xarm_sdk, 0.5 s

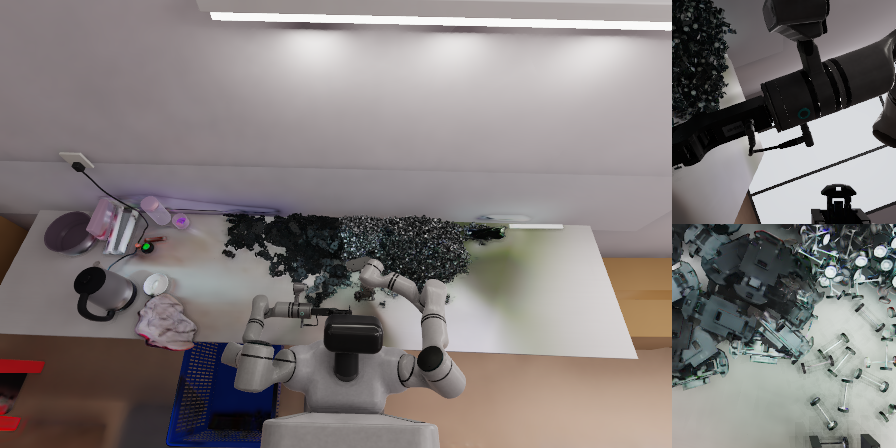R 317 -71 31, 0 3 -100, 34 -94 -3, 39. L 211 -4 189, -2 -100 0, -34 1 94, 28. Camera -90 11 1431, 48 3 -88, 4 -100 -1
right.set_servo_cartesian([317.4, -71.2, 31.4, -178.3, -0.8, 19.6])
right.set_gripper_position(513)
left.set_servo_cartesian([211.1, -4.0, 189.2, 89.9, -19.6, -1.0])
left.set_gripper_position(375)

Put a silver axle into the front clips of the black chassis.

right.set_servo_cartesian([319.6, -62.8, 14.9, -179.7, -0.1, 20.6])
right.set_gripper_position(530)
left.set_servo_cartesian([210.9, -4.1, 189.3, 90.1, -19.6, -1.0])
left.set_gripper_position(0)
